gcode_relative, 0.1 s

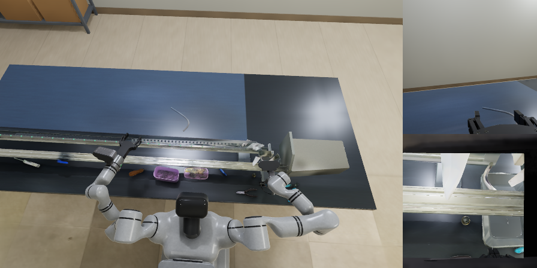R 275 -376 67, 24 -7 -97, 2 -100 8, 2. L 427 337 269, 93 -23 -27, -24 -97 2, 66. Camera -95 -34 1325, 47 2 -88, 5 -100 0

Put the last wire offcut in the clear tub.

T1 G91 G1 X-0.3 Y-6.8 Z2.7 A-0.7 B-0.1 C0.1 S0.0
